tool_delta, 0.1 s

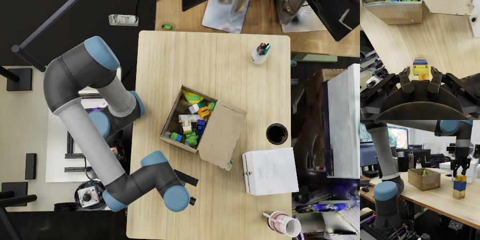R -12 1295 -69, 0 100 1, 92 1 -40, 61. Camera 1436, 0 99 16, 100 0 0

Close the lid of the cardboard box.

R519500483499500500501
